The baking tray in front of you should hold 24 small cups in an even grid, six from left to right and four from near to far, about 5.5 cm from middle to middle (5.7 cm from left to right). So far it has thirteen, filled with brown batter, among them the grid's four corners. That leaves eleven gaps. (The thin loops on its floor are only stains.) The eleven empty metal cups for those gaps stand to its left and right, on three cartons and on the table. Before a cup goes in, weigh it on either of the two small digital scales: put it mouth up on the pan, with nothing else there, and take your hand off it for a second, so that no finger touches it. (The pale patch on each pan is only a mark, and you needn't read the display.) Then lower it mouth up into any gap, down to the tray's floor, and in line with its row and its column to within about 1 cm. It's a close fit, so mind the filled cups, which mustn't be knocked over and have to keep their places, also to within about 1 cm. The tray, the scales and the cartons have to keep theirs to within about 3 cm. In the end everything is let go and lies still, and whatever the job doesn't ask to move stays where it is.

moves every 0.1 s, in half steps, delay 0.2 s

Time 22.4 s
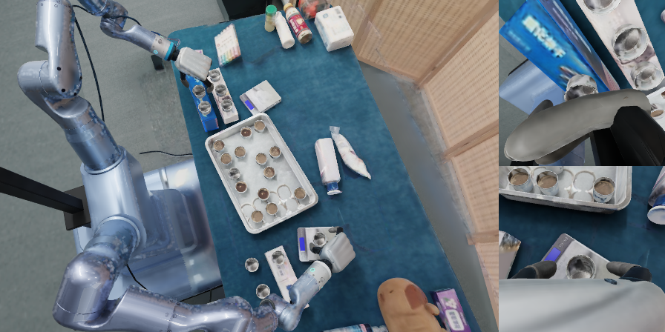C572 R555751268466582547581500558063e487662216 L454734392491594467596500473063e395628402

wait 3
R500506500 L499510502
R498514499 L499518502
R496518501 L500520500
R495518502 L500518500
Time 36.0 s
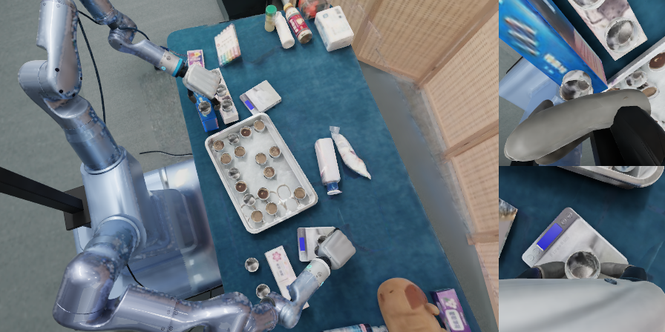C572 R558756265477594525571499570039e487664218 L461732375488594468594500467062e399627402

L494510506
R499502502500500500537 L497506503
R499502502500500500537
R499500502500500500522
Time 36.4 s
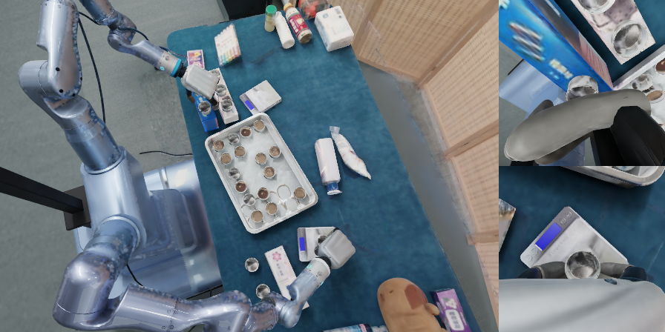C572 R558757265477594525571499570042e487665219 L460734376488594469594500466062e399629402

R499498502500500500506
hold
R503496499
hold
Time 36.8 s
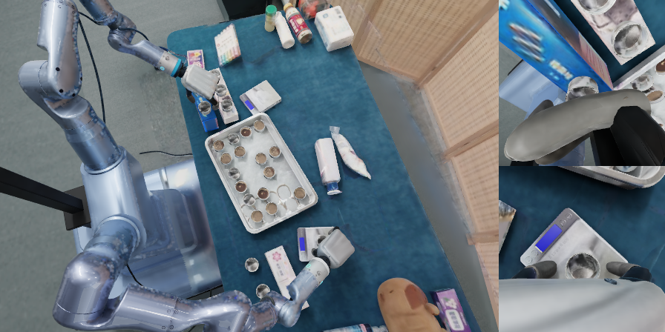C572 R557757265476594525571499570062e487665219 L460734376488594468594500466062e399629402

hold
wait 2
R500498500492500493500 L500508500
R499498502486500486500 L501516498
R499496504488504487500 L500518500
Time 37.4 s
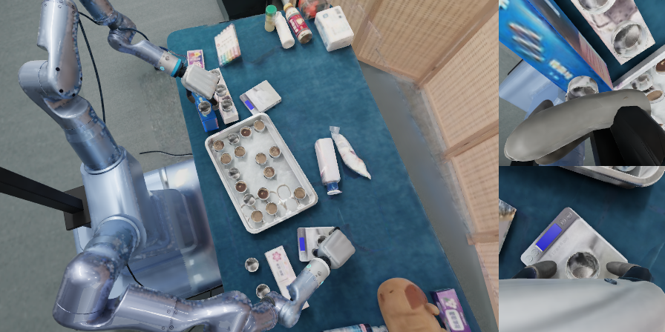C572 R558757265478595523571500571062e487665218 L460734376488594468594500466062e399629402

R501498498486504486500 L500518500
R500498500488504487500 L499514502
R498498499488504487500 L500512500
R498500499494504494460 L502508501500502500460
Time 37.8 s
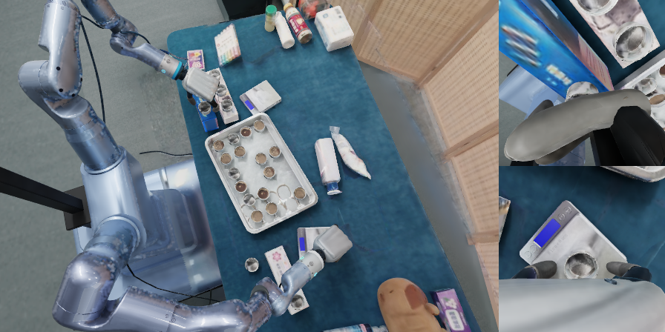C572 R558756266490599510570500571062e487662215 L460738376488594468594500465062e399632403

R500500500502504501460 L500504500498500499460
R503498499500502500478 L502500501500500500478
R501498498500500500489 L500498500500500500488
R499486504500500500489 L507484505500500500488
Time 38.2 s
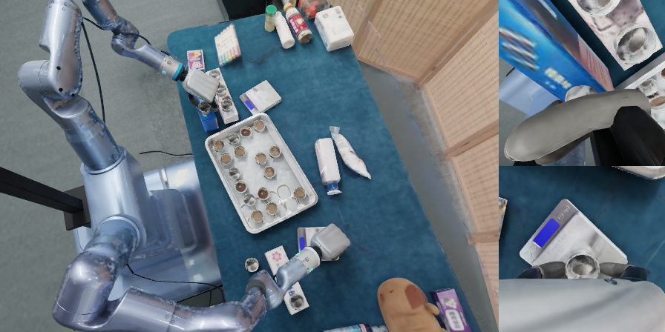C572 R558756266494600506571500570039e487662215 L460739376488594468594500465039e399634403

R498474506498498499489 L512470507500500500488
R492468523502494501490 L537476520502496501490
R485468535502490501490 L557490529502494501490
R485474535500488500490 L556498529503494499490
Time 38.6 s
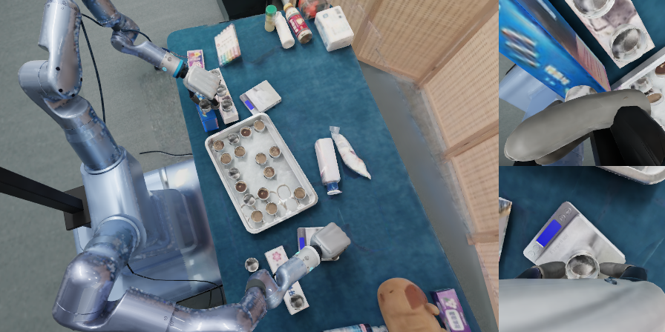C572 R557753267494600506570500571039e487659214 L462736377488594467594500466039e400631403

R483480541500488500490 L554508526503494499490
R478484547500484500490 L560516528500492500490
R472484558502482501490 L567516531500492500490
R486488533501488498490 L543510518
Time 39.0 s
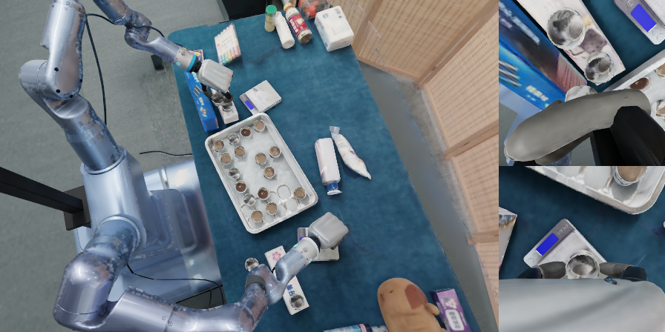C572 R553748274493600505564500577039e488655215 L473736383490594467596500471039e405632402

R484492537500488500490 L543514518502496501490
R478494547500486500490 L552522525500494500490
R474490559500482500490 L566524530500494500490
R479496539500486500490 L542516520
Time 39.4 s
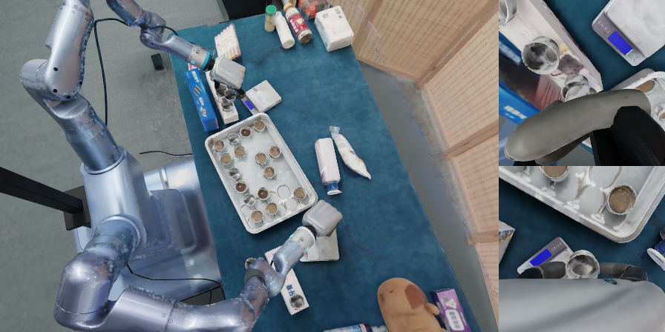C572 R550746283493600505557500582039e489654217 L483739388492594466597500476039e410636402

R481498540498486499490 L540518519502496501490
R478500549500484500490 L551526525502494501490
R471500562500480500490 L562532529502492501490
R482502538498488499490 L541522517
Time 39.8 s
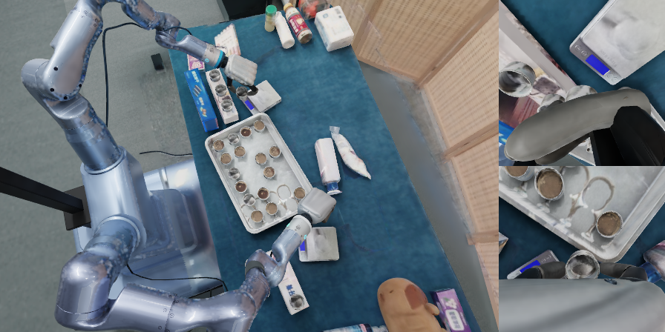C572 R546745292493600504548500588039e490653221 L493743393493594466598500480039e417642400

R481504540500486500490 L536524517502498501490
R475506551499484502490 L547532523500494500490
R470506559499478497490 L554536526
R473510556500482500490 L539532514503498499490
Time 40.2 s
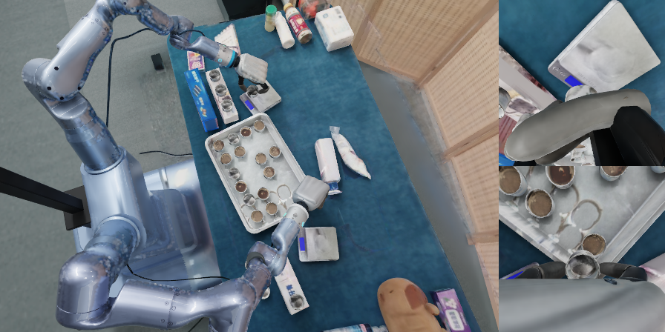C572 R542745301492600504539500592039e491654226 L502748397494594465599500484039e423650398

R478516547499484497490 L524524509
R478514543499486497490 L516520504
R481512534500488500490 L513516505500500500490
R490506522500492500490 L508510501
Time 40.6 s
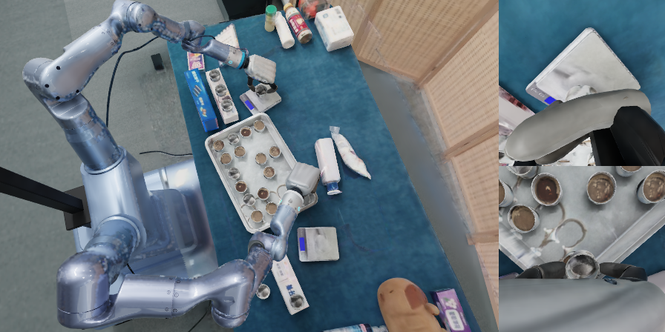C572 R537747311492600502528500596039e491656233 L509754401495594466599500486039e428658393

R493510514498494499490 L505506498
R491514512500496500490 L503504497
R492514510 L503504499
R492514510500496500490 L501504498
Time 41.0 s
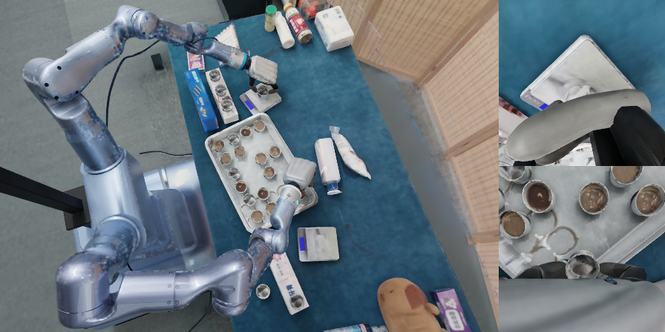C572 R535749315492600502523500597039e491658237 L510756401495594466599500487039e429662392

R495514509 L501504498
R494512511500496500490 L501506498
R495506509 L500504500500498500536
R497502503 L500504500500498500536
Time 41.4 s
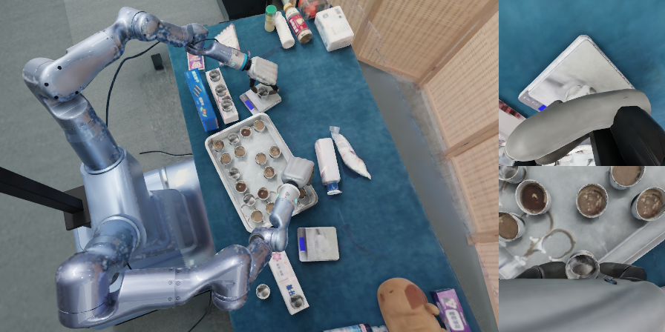C572 R535752317492600502522500598039e490660239 L510757401495594466599500486039e429663391

R497502503 L499500502500498500522
L501498504500500500506
L499498502
hold
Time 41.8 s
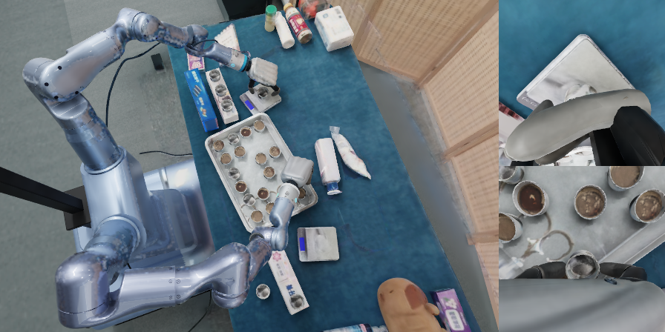C572 R534752318492600502521500598039e490661240 L510757401496594466599500487063e429663391

hold
L501496503
hold
hold
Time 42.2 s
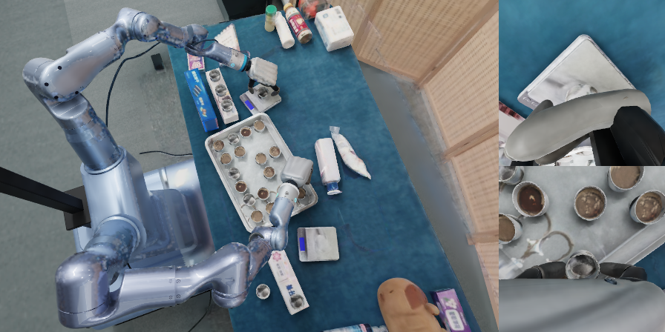C572 R534752318492600502521500598039e490661240 L510757401495594466599500486063e429663391

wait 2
R500512500 L501500498506500500500
R500526500 L501498498513500498500
R497532497 L501498496513498498500
R498532495 L498498499513496498500
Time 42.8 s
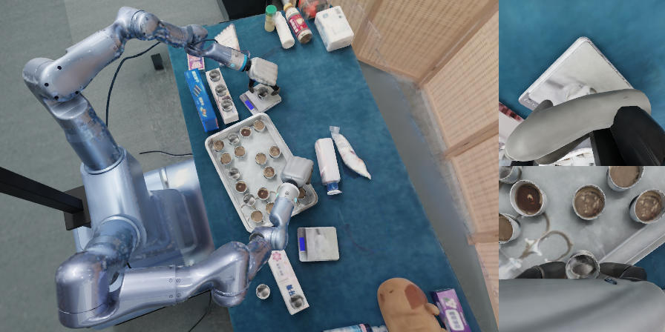C572 R534753318492600502521500598039e490662241 L510757401495595469599500486063e429662392

R499524497 L496500499513496498500
R499516497 L495500496511496500500
R499508497500500500521 L495502496504496501460
R501506496500500500521 L496504499497496501460
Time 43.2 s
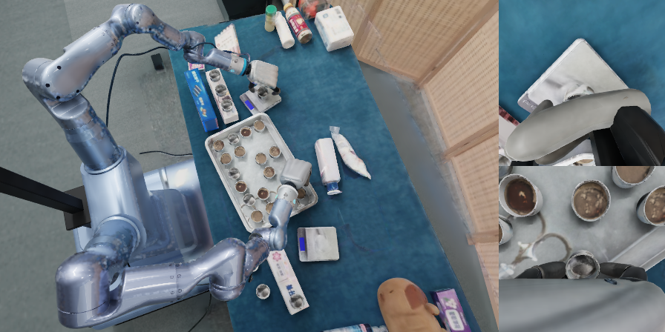C572 R534759318492600502521500598039e488667243 L511756401498598483599500485063e427660394

R501502498500500500511 L497502503500498500477
L497500503500500500488
R498484493 L499488497498500499488
R502466488 L500476500502502501488
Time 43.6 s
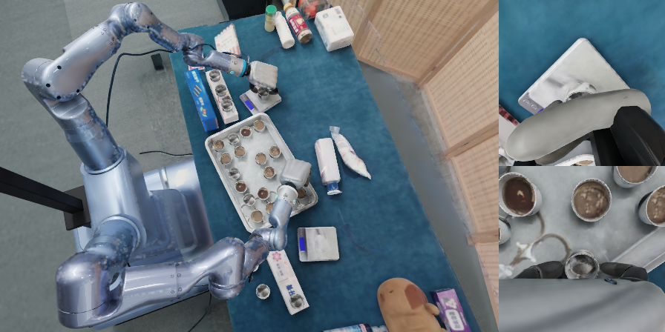C572 R534759318492600502520500598047e488668243 L511756401498598483599500487040e425659395

R507462462503508503500 L505466485
R507468439502512505500 L508464471500504500490
R506478438502512507500 L508470467
R507480439502510505500 L509478465500504500490
